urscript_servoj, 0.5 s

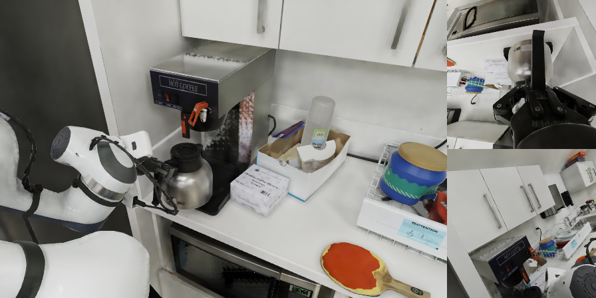R joints -46 -51 107 -148 3 187 69, 401 407 175, 77 7 -64, -8 100 1, 26. Camera -6 -202 703, 61 58 -54, 69 -72 0
servoj([-0.8082, -0.8888, 1.8640, -2.5781, 0.0561, 3.2637, 1.2051])
rq_move(180)

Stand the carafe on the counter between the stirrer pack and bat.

servoj([-0.6672, -0.8396, 1.6793, -2.7316, 0.0645, 3.2445, 1.1525])
rq_move(254)
